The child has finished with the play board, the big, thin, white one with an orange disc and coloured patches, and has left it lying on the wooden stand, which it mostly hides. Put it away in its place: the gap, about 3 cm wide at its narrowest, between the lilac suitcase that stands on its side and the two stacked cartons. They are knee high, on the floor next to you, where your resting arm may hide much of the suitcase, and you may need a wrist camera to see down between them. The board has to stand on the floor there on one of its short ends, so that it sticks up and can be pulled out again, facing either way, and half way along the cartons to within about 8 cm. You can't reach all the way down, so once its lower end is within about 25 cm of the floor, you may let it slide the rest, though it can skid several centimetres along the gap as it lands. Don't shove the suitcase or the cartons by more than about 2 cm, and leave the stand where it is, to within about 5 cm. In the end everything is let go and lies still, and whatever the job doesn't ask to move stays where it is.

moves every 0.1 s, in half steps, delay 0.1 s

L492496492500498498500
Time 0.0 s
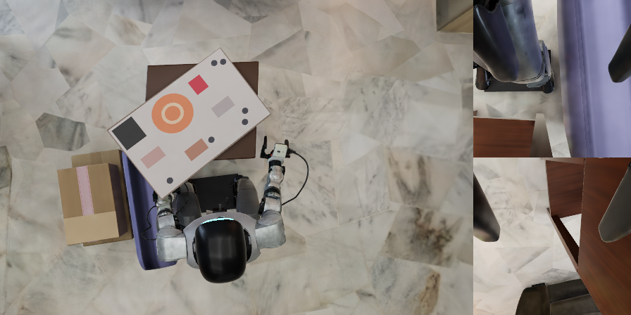C584 R560843291514540591598505482078e548784229 L451867249497590543599497513078e461786216

L485494482503498495500
L479488485506498493500e492502461
L474488488506498493500
L475488484506496493500
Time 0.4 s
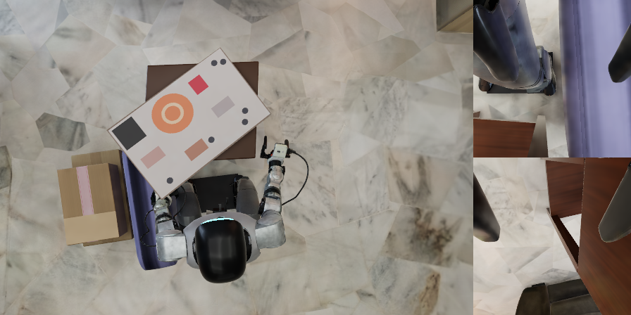C584 R560843291514540591598505482078e548784229 L449866246500590544599493515078e460786211

L470486487506494493492
L469482493508494492492
L466480497508496492495
L468480495508496492500
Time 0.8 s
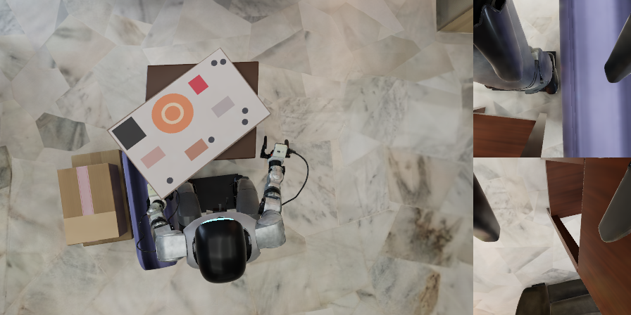C584 R560843291514540591598505482078e548784229 L444864243503588547598488517071e458785207

L466480495506494491500
L466480497508494492500
L464480494508494492500
L473486494505496495500
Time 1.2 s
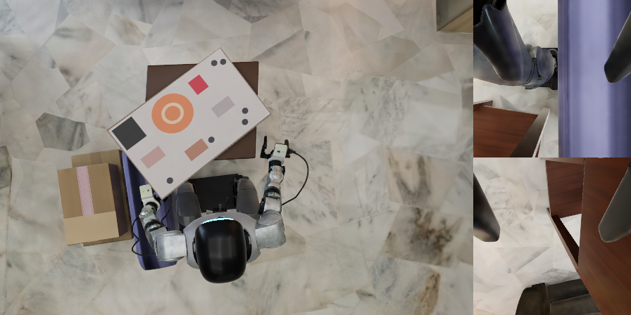C584 R560843291514540591598505482078e548784229 L439861243507586550596481519071e455784206

L474482496506494493493
L474478498506494491493
L467474499508492490500
L467472499509492488500
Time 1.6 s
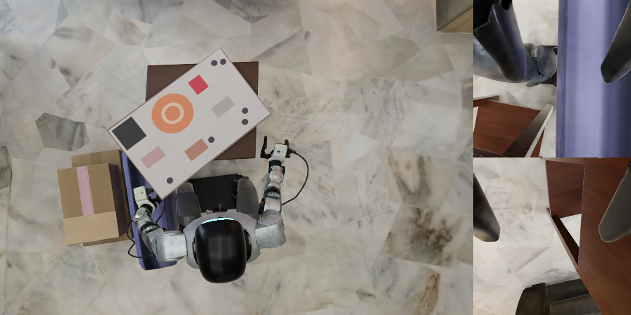C584 R560843291514540591598505482078e548784229 L435858242511583554594474521064e452783205

L468474497509492488500
L472478496506492491500
L474478496506492489494
L475472501509492488494
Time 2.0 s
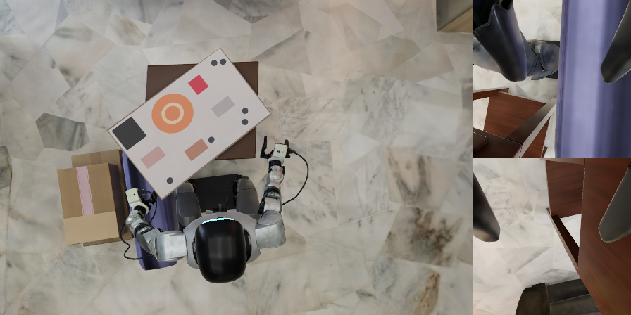C584 R560843291514540591598505482078e548784229 L431854242515580558591466523062e449782205

L469468499509490486500
L474468498509490486500
L476472499508490490500
L480472500509490488494
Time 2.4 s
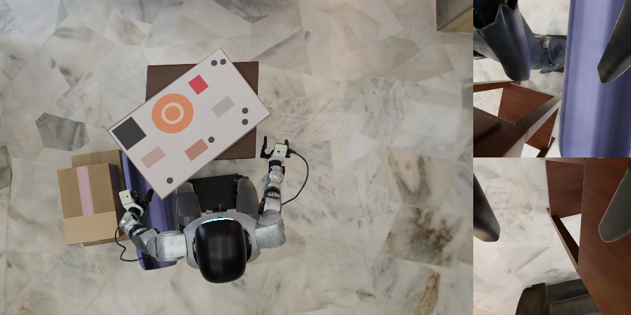C584 R560843291514540591598505482078e548784229 L428849242519576563586457526059e447781204

L479466504511490486494
L475462503512490484500
L477466501512490484500
L480464500512488484493
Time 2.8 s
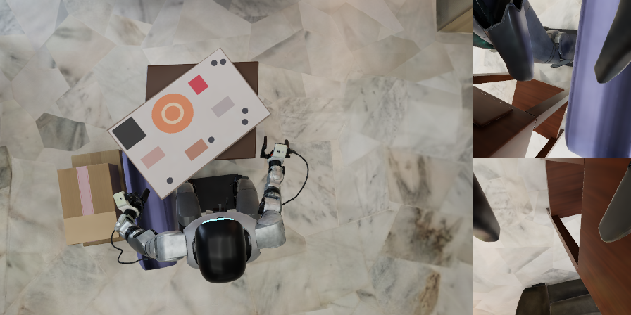C584 R560843291514540591598505482078e548784229 L426845243522570568581448527053e445780204

L484464499513486480493
L485458503516488481500
L485470501511490486500
L488470499511490486495
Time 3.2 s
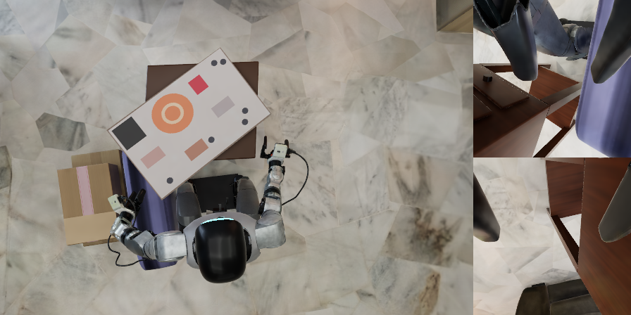C584 R560843291514540591598505482078e548784229 L424839243526561575572436528047e443778203

L490466498512488482495
L490460500515486479500
L491458502517486477500
L493458503517486477500
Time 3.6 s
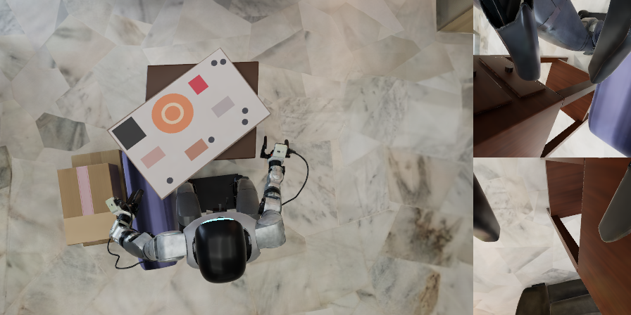C584 R560843291514540591598505482078e548784229 L424835243528553580562427527043e443778202

L493462503516486481500
L498462502517486479500
L502462500519486478500
L502464498517488479500
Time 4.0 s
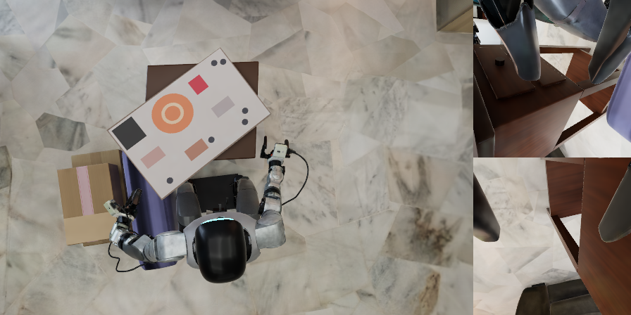C584 R560843291514540591598505482078e548784229 L425829243528540587547415523043e444778199

L503464497517488477500
L504462499520486476500
L504468499517486479500
L507468497517486479500
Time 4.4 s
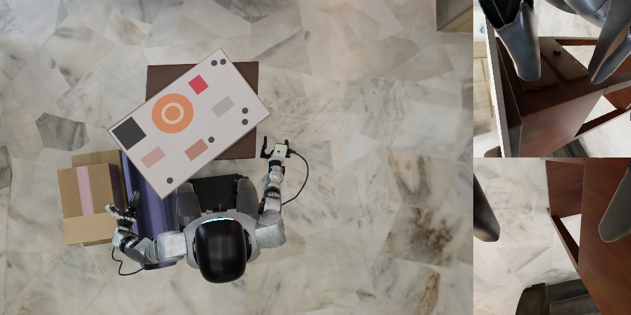C584 R560843291514540591598505482078e548784229 L427825242526527593532407518043e445778197

L509466498519486478500
L506468499517488479500
L506468499517488479500
L509468498519488478500
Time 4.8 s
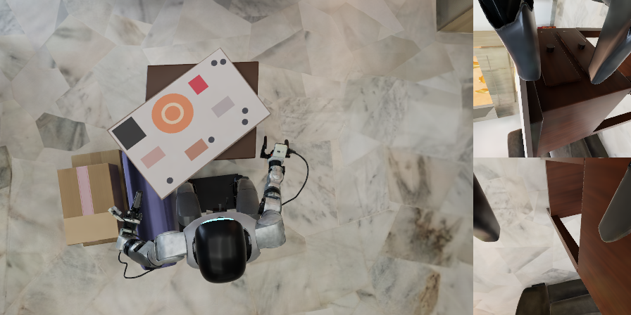C584 R560843291514540591598505482078e548784229 L429821242523516596520403512043e448779195

L509472498517488479500
L509472498517488479500
L511470498517486477500
L511472498517488479500
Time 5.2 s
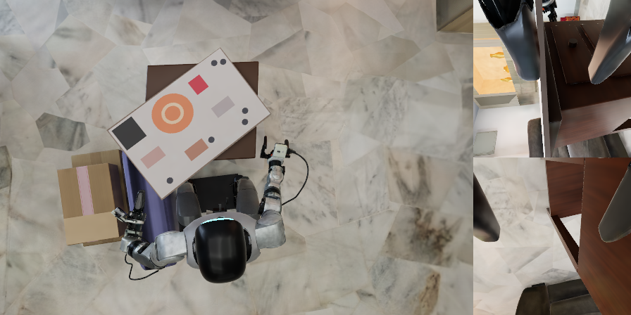C584 R560843291514540591598505482078e548784229 L433817242517502598503400502043e451780193

L502480498510492490500
L495488497505496497500
L493494494e492492490
L491496494e492492492
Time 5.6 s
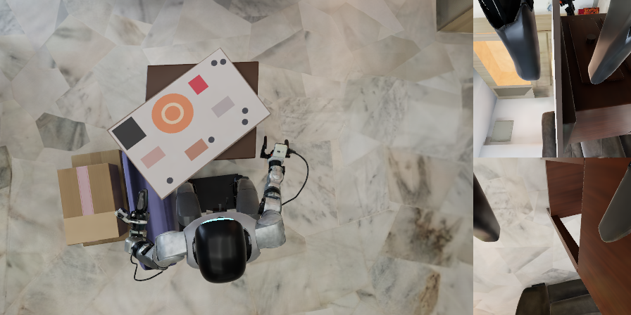C584 R560843291514540591598505482078e548784229 L434815243515496599497400497043e453781192

L493498494
L495500495
L495500495
L497500495
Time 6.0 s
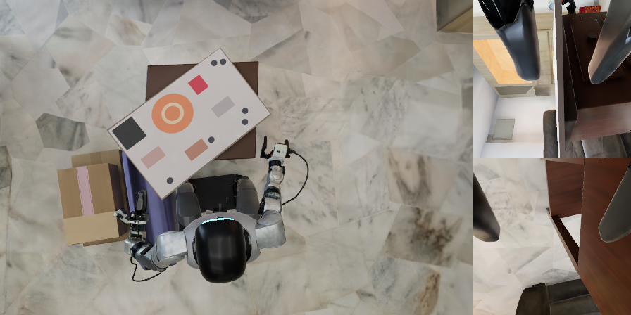C584 R560843291514540591598505482078e548784229 L433815242514496599497400496043e452780191

hold
hold
hold
hold
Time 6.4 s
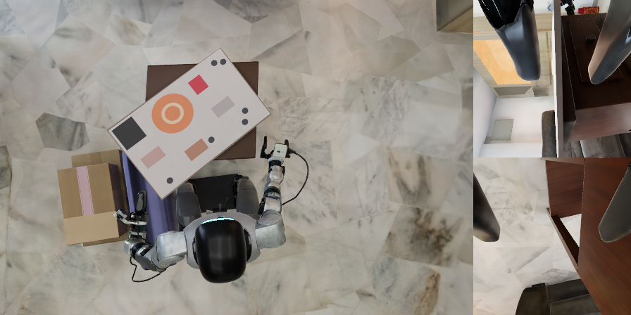C584 R560843291514540591598505482078e548784229 L433815242514497599498400497043e452780191

hold
hold
L506500511500506502500
L511500523500510500500
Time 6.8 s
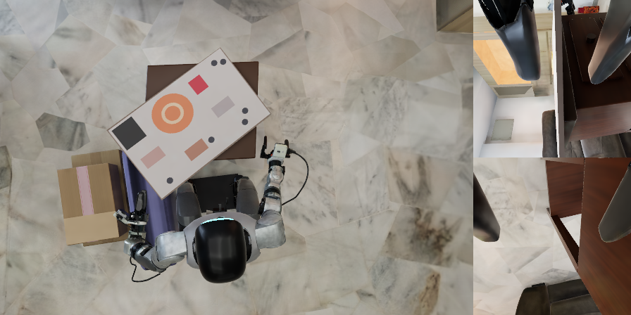C584 R560843291514540591598505482078e548784229 L433815242514497599498400497043e452780191

L512500521500510500500
L514500521500512500491
L515502524498514500491
L518502529498516500494
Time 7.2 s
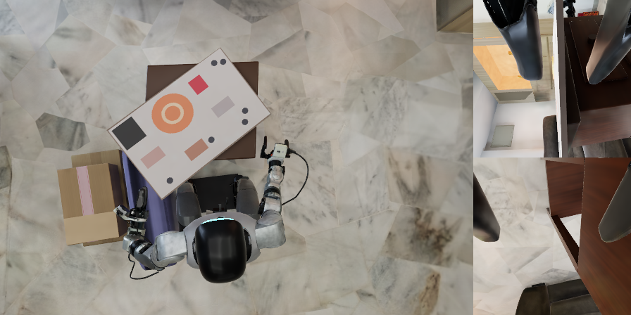C584 R560843291514540591598505482078e548784229 L435814246520496598499400496035e451780193

L518502529498514500500
L521504527496516499493
L520502529498516500494
L520502531498518500500
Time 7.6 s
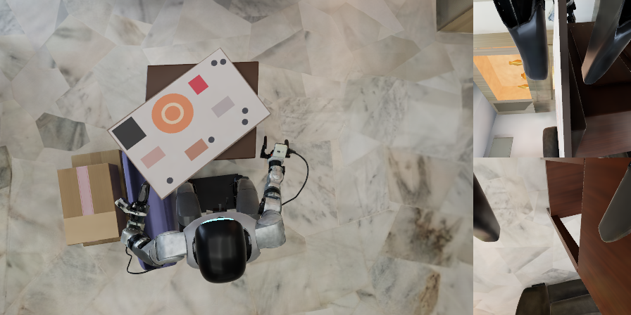C584 R560843291514540591598505482078e548784229 L437814251527496596498400497030e450781196

L517504524498514500500
L518504522498514500494
L519502525498514500494
L520500531498516500500
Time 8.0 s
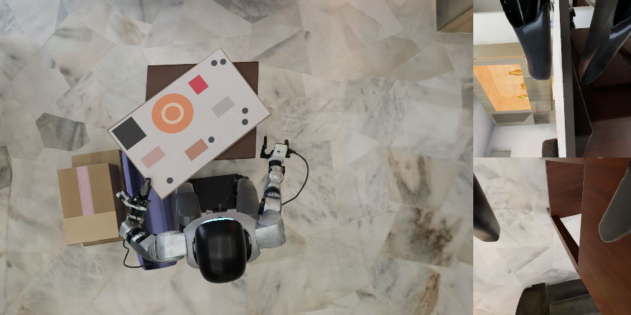C584 R560843291514540591598505482078e548784229 L440814256536497593498400497023e448781201

L514500521498512500500
L514502519498514500495
L515502524498516500495
L519502527498516500500
